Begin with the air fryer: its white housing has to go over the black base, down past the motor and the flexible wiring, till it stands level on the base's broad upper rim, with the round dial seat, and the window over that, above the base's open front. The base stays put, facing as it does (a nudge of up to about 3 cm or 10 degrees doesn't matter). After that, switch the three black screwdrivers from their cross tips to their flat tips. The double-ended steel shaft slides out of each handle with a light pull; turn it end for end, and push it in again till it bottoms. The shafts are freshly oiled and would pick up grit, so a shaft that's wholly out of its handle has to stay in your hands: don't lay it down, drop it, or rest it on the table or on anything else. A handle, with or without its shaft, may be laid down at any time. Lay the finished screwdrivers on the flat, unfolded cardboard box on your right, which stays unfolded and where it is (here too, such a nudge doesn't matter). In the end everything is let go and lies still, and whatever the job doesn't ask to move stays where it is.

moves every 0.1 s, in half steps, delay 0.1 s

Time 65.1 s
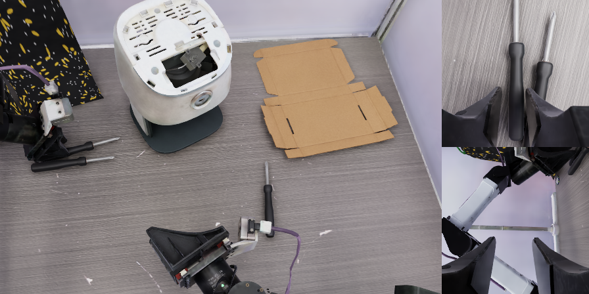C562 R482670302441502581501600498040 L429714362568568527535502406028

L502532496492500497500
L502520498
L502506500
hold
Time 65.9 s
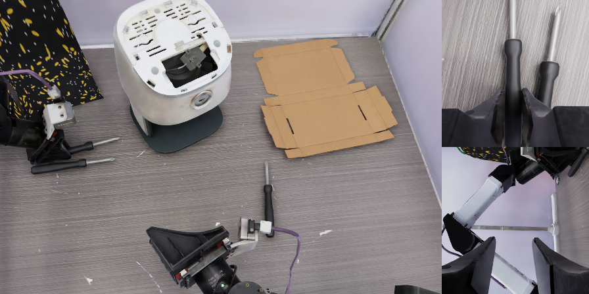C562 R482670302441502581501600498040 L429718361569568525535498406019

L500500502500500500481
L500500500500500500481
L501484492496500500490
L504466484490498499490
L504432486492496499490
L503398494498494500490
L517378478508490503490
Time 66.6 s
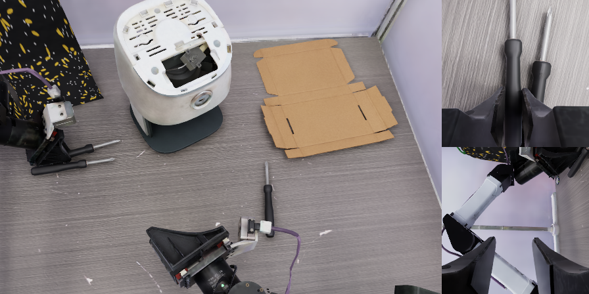C562 R482670302441502581501600498040 L430717359570568521536492407019

L529362457514484504490
L549362417515480506490
L562374390513478505490
L564398376508476505490
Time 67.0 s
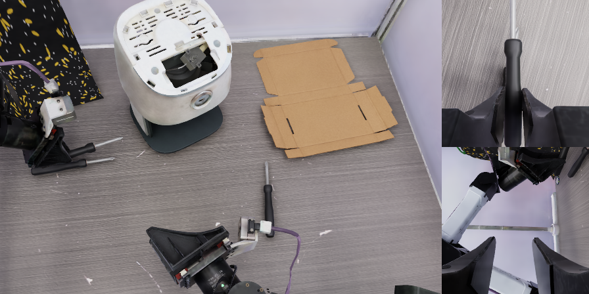C562 R482670302441502581501600498040 L436702349569568525541492409019

L560414372504472504490
L556424373501470506490
L552430373501466508490
L552430377503464508490
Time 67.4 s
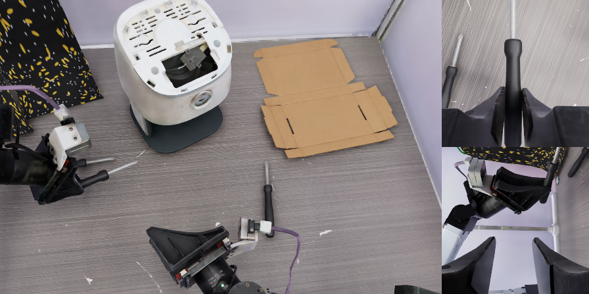C562 R482670302441502581501600498040 L448689327565570529548491413019

L547434378503462508490
L543440386503464506490
L538448395503466506490
L529458417506470505490
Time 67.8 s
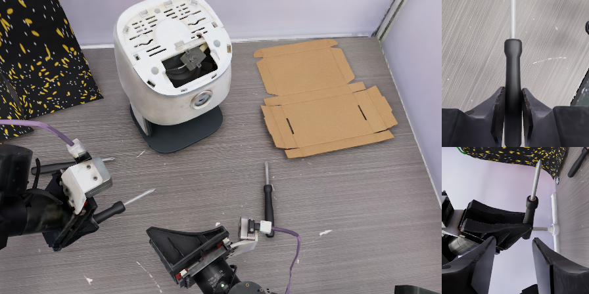C562 R482670302441502581501600498040 L459677306561570536555495417019

L525466434508476505490
L514474461510484503490
L512476481512490499490
L502476504514490498490
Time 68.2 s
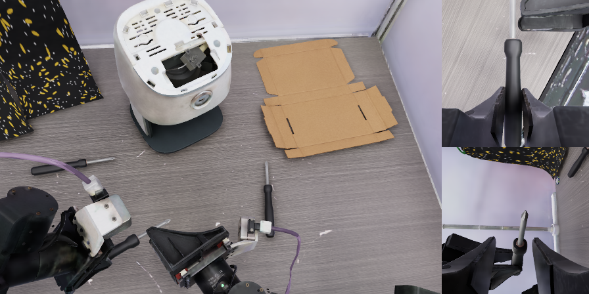C562 R482670302441502581501600498040 L466673291560572536555495417019

L496476518517490496490
L496474522517490496490
L496474522517492496490
L498474522517492494490
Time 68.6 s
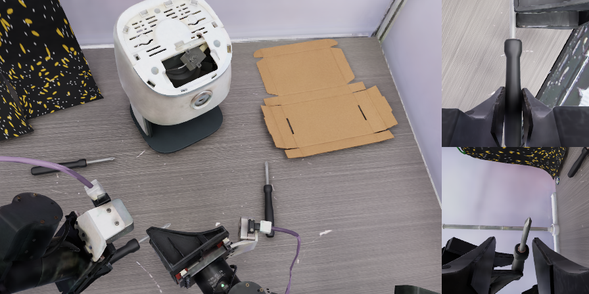C562 R482670302441502581501600498040 L466673290558573536557495418019

L498474522517494494490
L500474520517494494490
L502478518515496496490
L504486515510498497490
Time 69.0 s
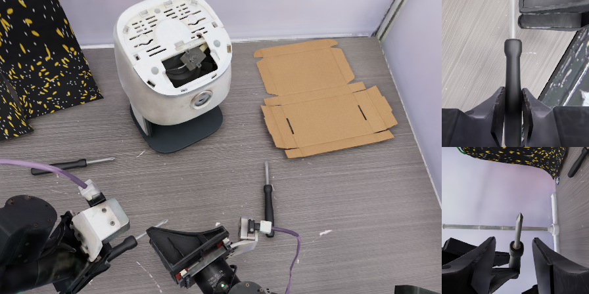C562 R482670302441502581501600498040 L465671291558571540559498419019

L505492511506498497490
L504496504
hold
hold
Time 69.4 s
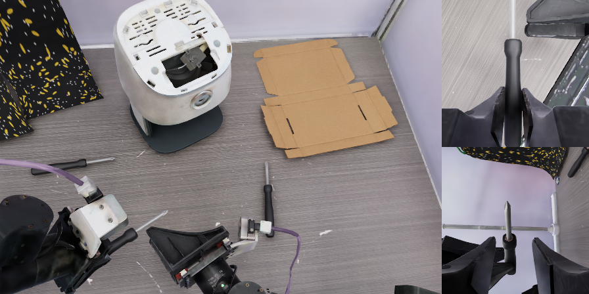C562 R482670302441502581501600498040 L466670293558568544560501420019

L500504496
L500504496
L500504496
L500504496
L500504498
L498504498
L498504498
L498504498
L498504498
L498504498
L498504498
L500504498
R489498507500498498489 L500504498
R476496514500496496489 L500504498
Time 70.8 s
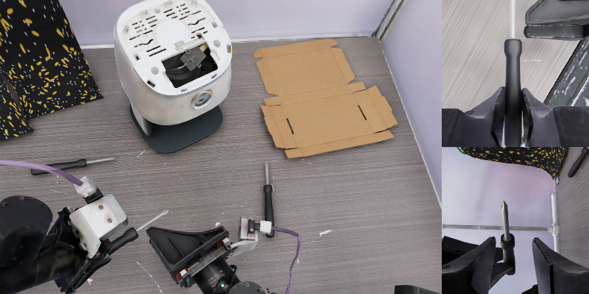C562 R482670302441502581501600498038 L466669293559568544560501420019

R474488521500496498485 L500504498
R471478527502498500492 L500504498
R482480518502500502495 L498504498
R487488509
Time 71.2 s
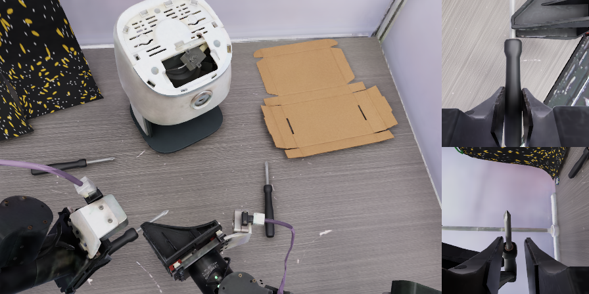C562 R480669305440503580502600498023 L466670293559568544560501420019

R494494503
R494494501
R496492502
R496490502
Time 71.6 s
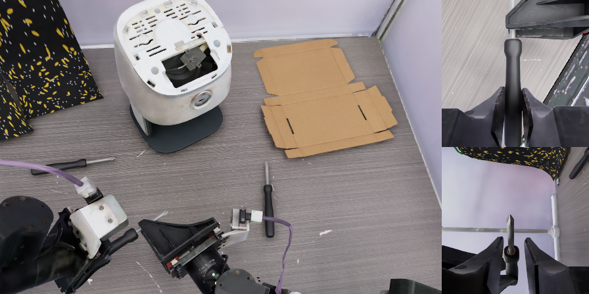C562 R479669305440503580502600498023 L466670293559568544560501420019

R496490502
R496492502
R498496502
hold
hold
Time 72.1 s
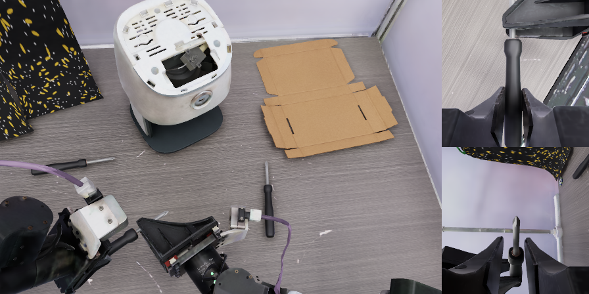C562 R478668306440502580501600498023 L466670293559568544560500420019

R500500500502500498478
R500500500502500500477
R500500500502500500487
R500496500502500500495
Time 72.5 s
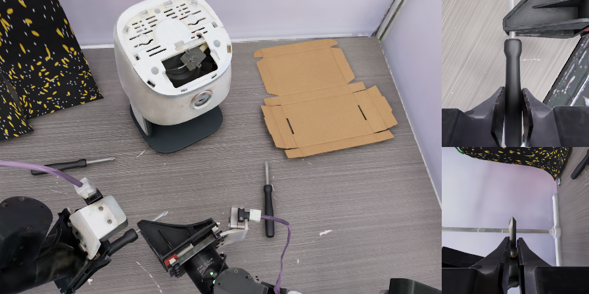C562 R478669306440502580502600498006 L466670293559568544560500420019

R500496500502500500495
R502496500502500500495
R509496509502504500495 L494508495496500504490
R516498518502508500495 L489514489491500507490
R527498529500516500495 L480524480489500511490
R534500538500520500495 L473532473484498514490
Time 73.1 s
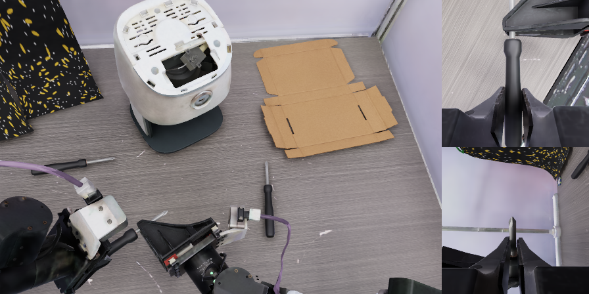C562 R478669306440502580502600499006 L466670293559568544560500420019

R543500547500526500495 L466540464480498518490
R552500556500530500495 L458546457476498521490
R562500563500530500495 L451550450476500521490
R571502570500532500495 L444550444473500523490
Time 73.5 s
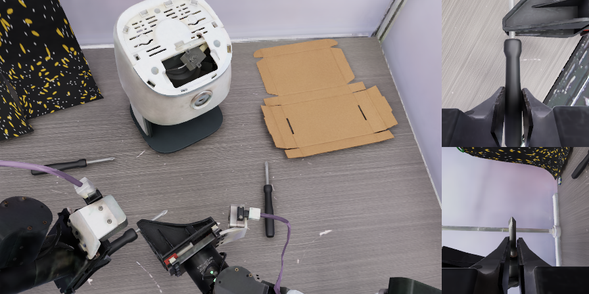C562 R478669306440502580502600499006 L466670293558568544560501420019

R577502569500530500495 L444548440476500521490
R580502563498528502494 L446542438476502519490
R577500553498526502494 L456536445478502514490
R569500546498524502494 L463530454483502512490
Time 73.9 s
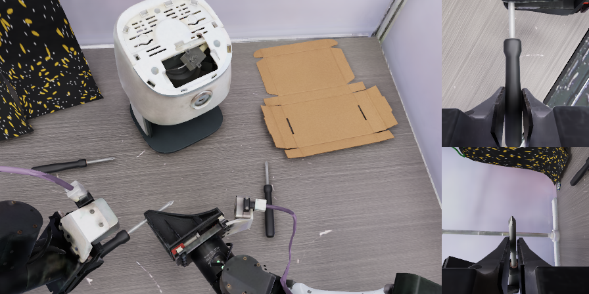C562 R481669310440502580502600500007 L463670292557568546561502421019

R551498532498520504494 L474528461483504510490
R531496511498510504494 L489518475489504507490
R520504498498506502494 L493510489493502505490
R518504498 L496506496
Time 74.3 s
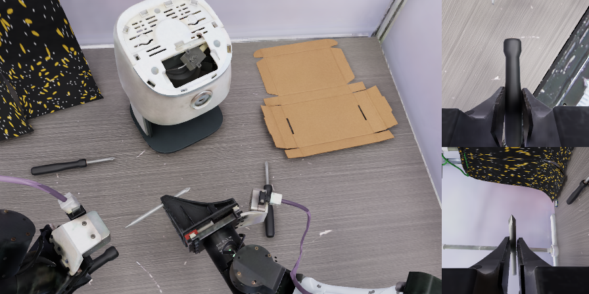C562 R487668316448502585503600500006 L458673286554574540561498421019

R516504498 L496506498
R508500499 L496504498
R504500498
hold
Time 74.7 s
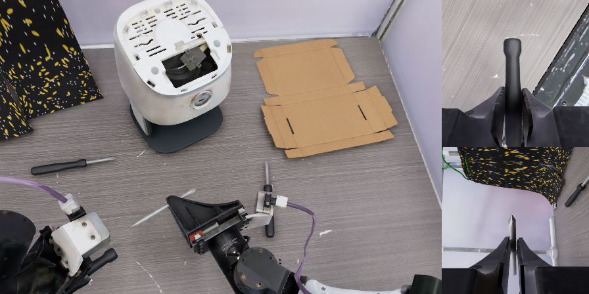C562 R490668316450502586502600499006 L458674285554575539561498421019

R498502498
R498502498
hold
hold
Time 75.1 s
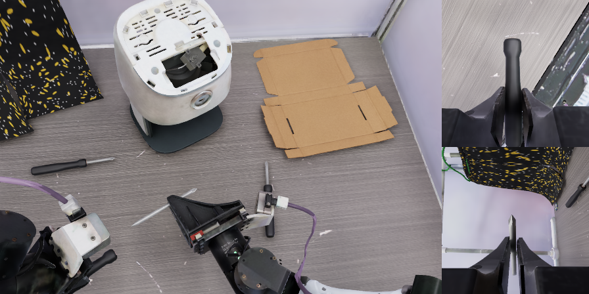C562 R490668316450502587502600499006 L458674285554575539561498421019

R498512498516498467494 L505494507504500498490
R498520498533498437495 L509492511504500496490
R498522498557496398495 L518486520509500493490
R500518498576494372495 L525480529511498491490
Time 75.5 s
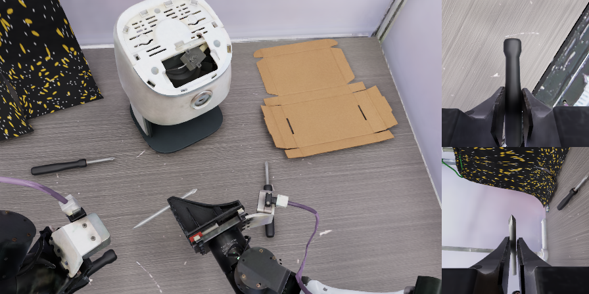C562 R490670316450503587515599505006 L458674285554575539561498420019

R498506498586492360495 L534476536513500489490
R494492497590492359495 L538474538513500489490
R490476501592492361495 L536472538513500489490
R490470503591492363495 L534470536513498489490
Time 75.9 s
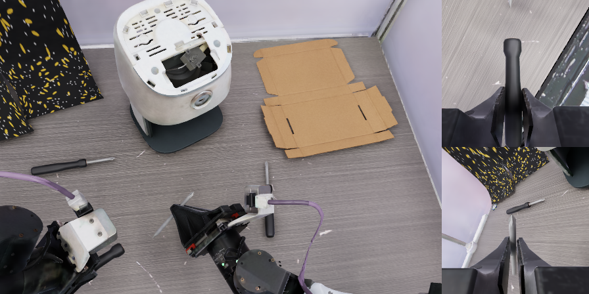C562 R491674315448504585566565538006 L461673288556573540559499419019

R492466503593494363495 L529470531511496489490
R492460503595496367495 L525470529511496489490
R490458501597496370495 L519470524511496491490
R486460500599496370495 L516470522509496491490
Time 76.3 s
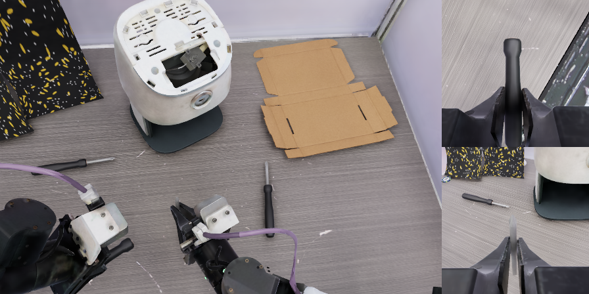C562 R490671314445502583583496555006 L464674290557572539558499418019

R482468498599498370495 L514472518509496493490
R478468498600496372495 L512472517509494493490
R476466495598496378495 L510472517509494491490
R474462495597494384495 L510470517509494491490
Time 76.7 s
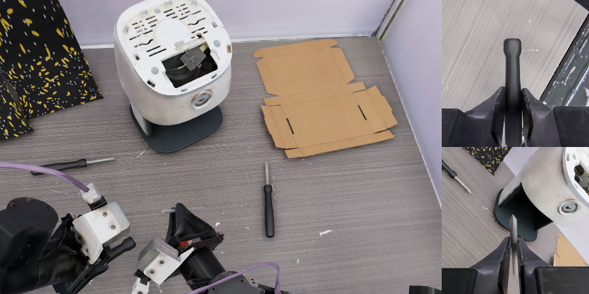C562 R489672313442502581555428542006 L465674291557572539557499418019

R475464493583494402495 L508472517507494493490
R475470493571494417495 L507478513507496495490
R479476494548496447495 L503490506
R481484494532496467495
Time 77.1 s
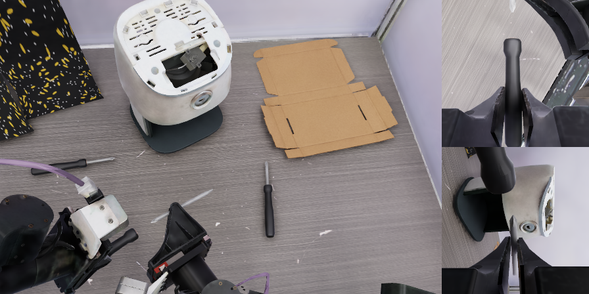C562 R488671312439503579510401511006 L466670293559568544559500419019

R482486496518498486495 L498506498
R484488496511498495495 L498506498
R484488496506498499495 L498506496
R484488496 L498506496
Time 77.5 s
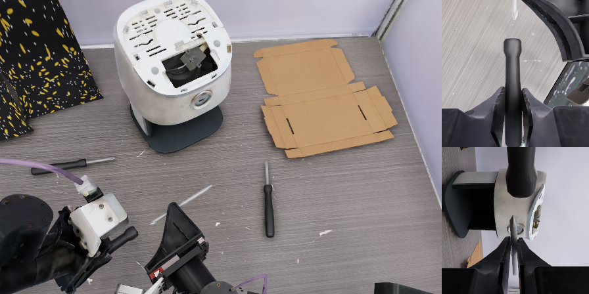C562 R487670312439503579499400503006 L466669293559568544560501420019

R484490496 L498506496
R484490496 L498506498
R486488498 L498506498
R490488501 L498506498
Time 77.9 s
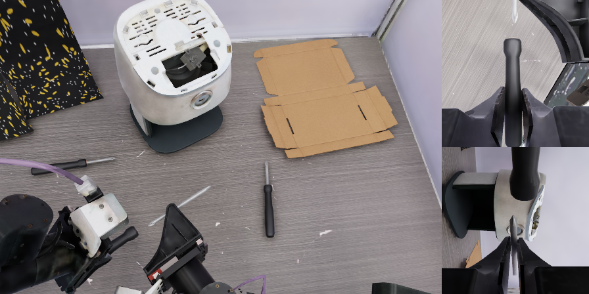C562 R487671311438503579497400502006 L466669293559568544560501420019

R494486501 L498506498
R496492502 L498506498
L498506498
L498506498
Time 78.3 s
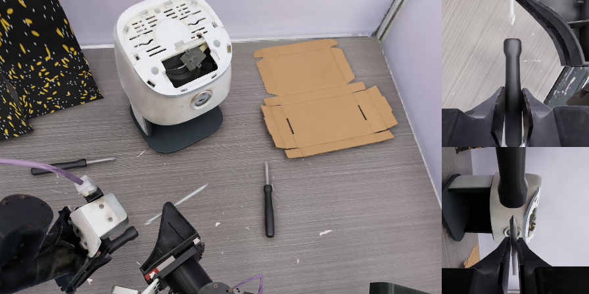C562 R486669311438501579499400501006 L466669293559568544560501420019

L498506498
L498506496
L498506496
L498506496
L498504498
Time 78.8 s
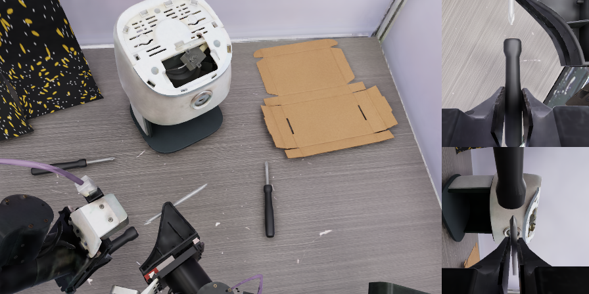C562 R485669311438501579500400501006 L466670293559568544560500420019

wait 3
R496502496
R491502491
R487504487502498498495
R483504486
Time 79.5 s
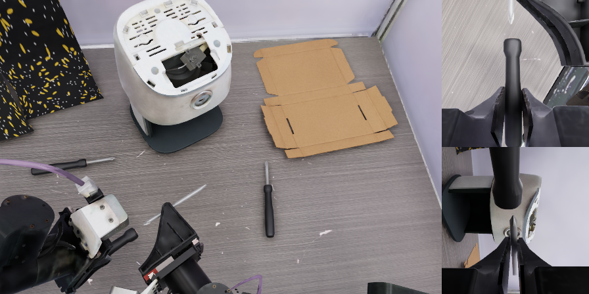C562 R485669311438501578499400501006 L466670293558569544560500420019

R491504491
R496498496
R500492498
R500492500
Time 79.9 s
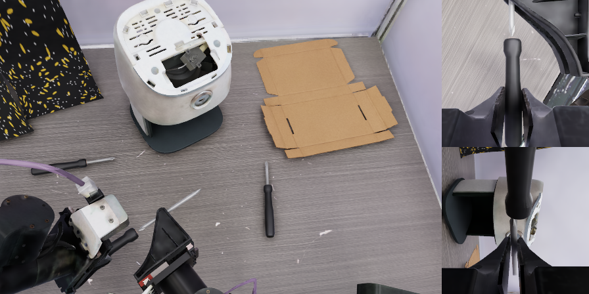C562 R483670309437502578498400501006 L466670293558568543559500420019

R500492500
R500494498
R500494498
R500496498
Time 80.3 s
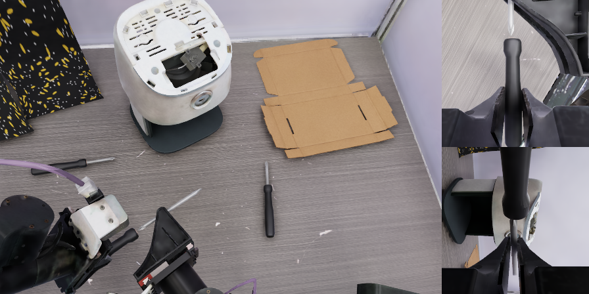C562 R483670309437501578498400500006 L466670293559568543559500420019

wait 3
R490500495500494500495
R481500490500486500495
R481500490500486500495
R481500490500486500495
R485500492500490500495
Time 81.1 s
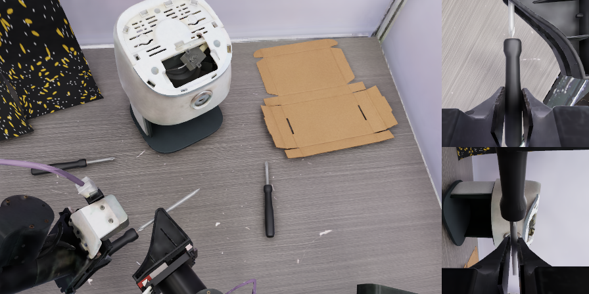C562 R482669309436501577499400500006 L466670293559568543559500420019

R489500493500492500495
R493502491498504500495
R497502490498516500495
R482504480498508500495 L502498502
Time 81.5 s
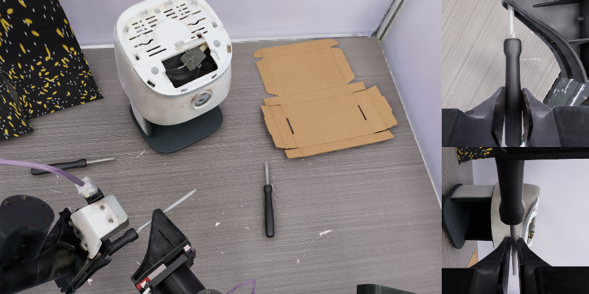C562 R481669308436500576499400500006 L466670293559568544559500420019

R471504475498498500495 L504498502
R467504472498488500495 L509490509504500496490
R465502474498484500495 L514482518509500493490
R472502479498484500495 L514482518509500493490
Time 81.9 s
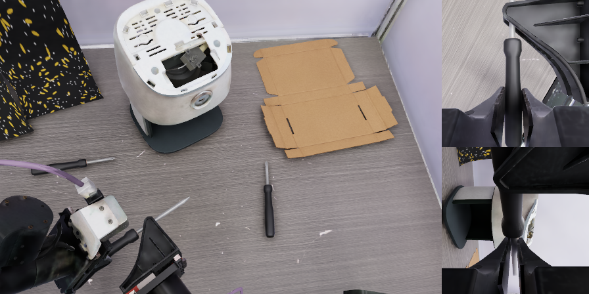C562 R478669305437500577499400500006 L466670292559568543559500419019

R476502481498486500495 L512484519509498493490
R476502481498486500495 L512484517509498493490
R476502481498486500495 L512484517509498493490
R476502481498486500495 L514484518509500493490
R476502481498486500495 L512484517509498493490
R476502483498486500495 L512484517509498493490
R478502483498486500495 L512484517509500493490
R478502483500486502495 L512484517509500493490
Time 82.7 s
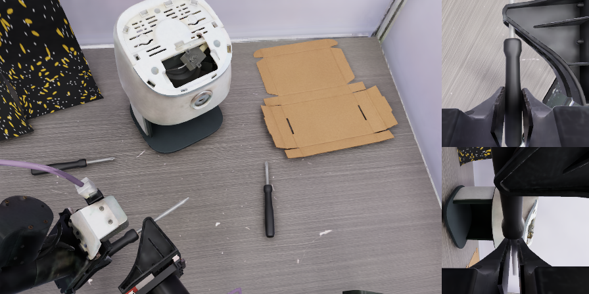C562 R478669305437501578499400500006 L466670292559568543559500419019

R478500483500486502495 L512482517509500493490
R478500483500486502495 L514482516509500493490
R480500484500486502495 L514482516509500493490
R480500484500486502495 L514482516507500493490
R491500493500494502495 L505492509504500498490
R502502502500502502495 L498500502500498502490
R502502502500500502530
R502502502500500502530
R504502502500502502526
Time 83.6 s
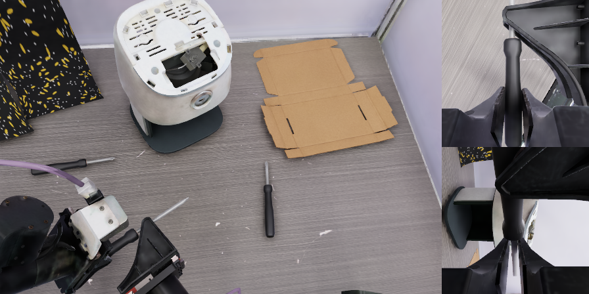C562 R477669304435501576499400500021 L466670293559568544559500419019

R517504514500508500500 L494506495
R524506521500514500500 L491508493495500506490
R526506521498514498500 L491508493495500506490
R524508519498512498500 L491508493496498504490
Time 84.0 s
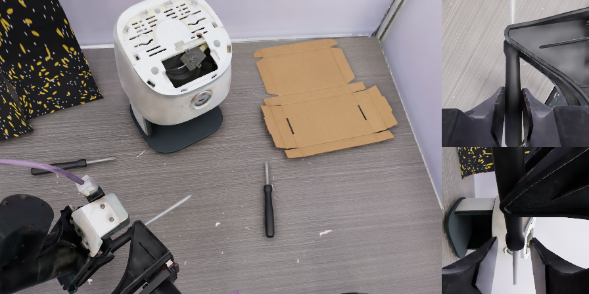C562 R474668302432500573500400500035 L467669294560566545559501419019

R511508511500496498500 L491506493496498504490
R498506504500476500500 L492504495
R500510500500448498500 L494502497
R507510495500424498500
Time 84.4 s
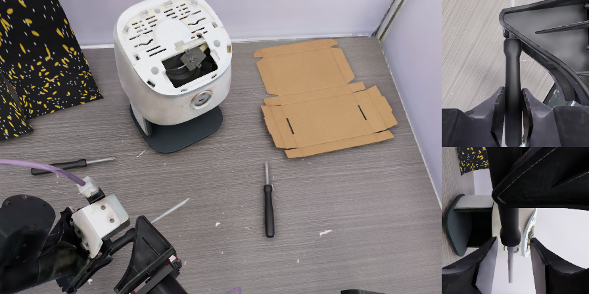C562 R475670304431501573499400500035 L466670293559568543559500419019

R532498505500418500500
R547486511500418504500 L502496500
R550482518500442504500 L502496500
R548486519500464502500 L502496500
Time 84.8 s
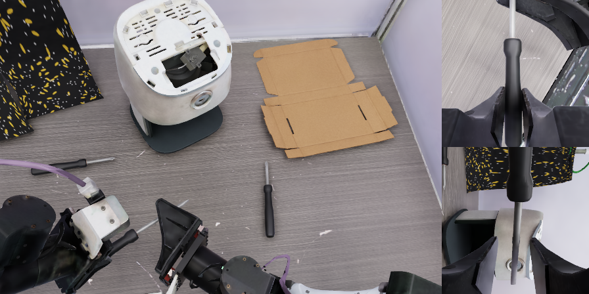C562 R484670313415502553498400501035 L466671293558569543559500420019

R521498496500476500500 L500496502
R504510480496482498500 L500496502
R499518476496486496500 L500496500
R502516482496490496500 L502496500
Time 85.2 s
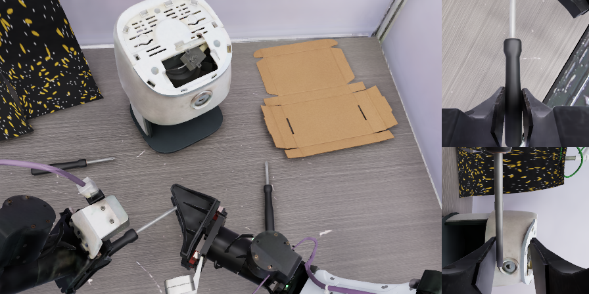C562 R488667316411499545501400499035 L466671293558569543559500420019

R504516484496492496500 L502496500
R504514486496494496500
R505512489496496496500
R505504494
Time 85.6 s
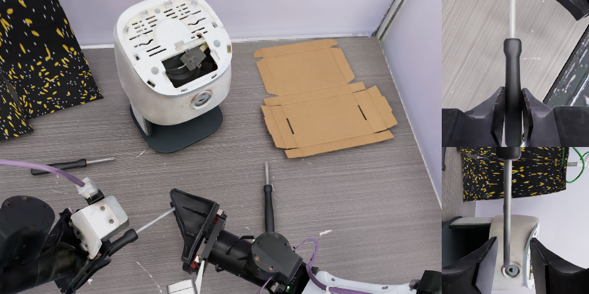C562 R488669314409500542500400500035 L466671293558569543559500420019

hold
R502504500
R500506502
R500504502
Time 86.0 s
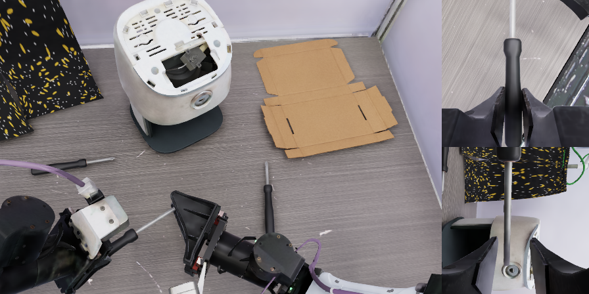C562 R488669313409501541499400501035 L466670293558569543559500420019

hold
hold
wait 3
R500500502500500500465
R500500500500500500465
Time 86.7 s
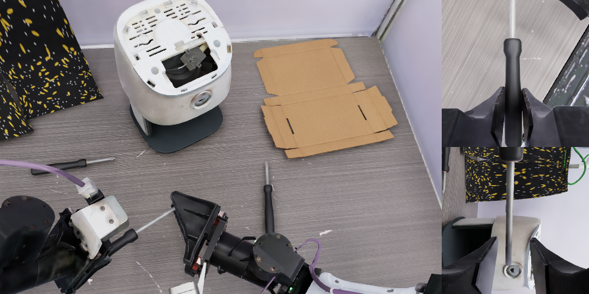C562 R488669313409502541499400501029 L466670293558569543559500420019

R500500500500500500478
R498500500500500500495
R498500500500500500495
R498500500502500502495
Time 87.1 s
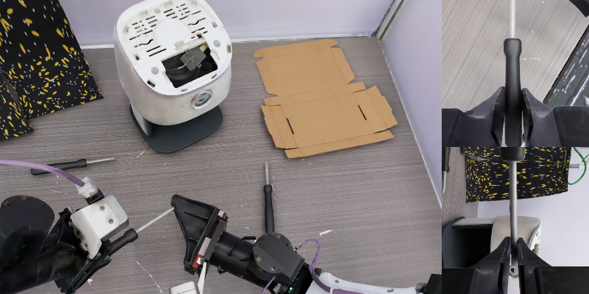C562 R488669313409502541499400501006 L466670293558569544559500420019

R491500489500494500495 L507492507502502496490
R482498480500488502495 L515484514507502493490
R475498467500482500495 L522476519511502489490
R468498460502478500495 L529466525516504486490
R461498451502472502495 L535460532518504482490
R454496443502466502495 L540452539522504478490
R449496434502462502494 L544444543525504477490
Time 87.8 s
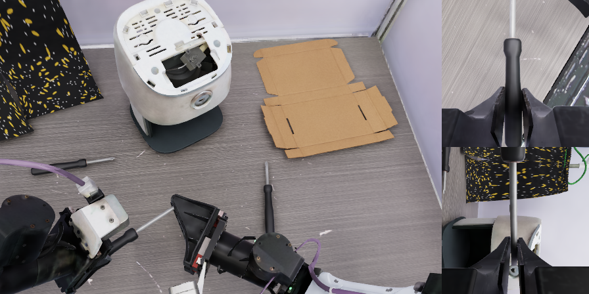C562 R488670313409501541499400501006 L466670293558569544560500420019

R446494426502458502494 L549438546529506473490
R440492419502454500494 L553430552532506469490
R437492415502452500494 L556426554536506468490
R433496412500452500494 L556424556536504468490
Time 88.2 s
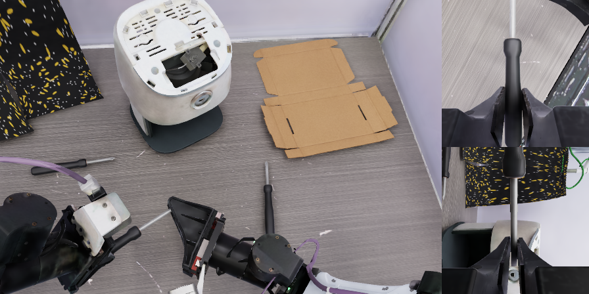C562 R487669312408500538500400501006 L467670294559568543559500419019

R428496406500450500494 L558420559538506466490
R419496397500446498495 L560416563540504466490
R416496388500446498494 L560414563540506464490
R434502408500454498494 L548424554537504470490
